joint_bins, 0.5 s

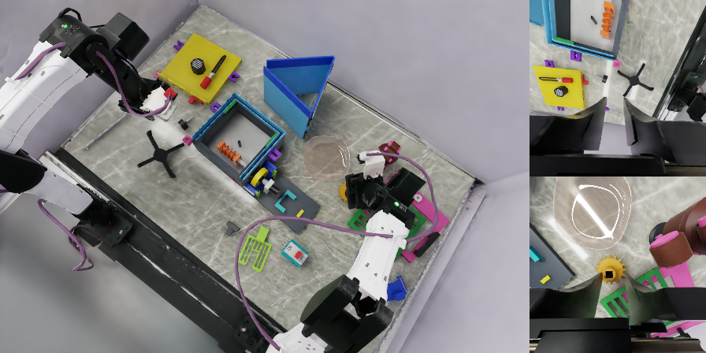R joints -2 125 96 -37 -29 -46, 492 -264 58, 37 47 -80, 77 -63 -1, 47. L joints 0 98 101 -88 25 81, 315 267 223, 7 -43 -90, -99 -14 -1, 35. Camera 201 -149 883, 20 15 -97, 58 -81 0

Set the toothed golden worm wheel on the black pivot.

128 128 128 128 128 128 141 128 128 128 128 128 128 102
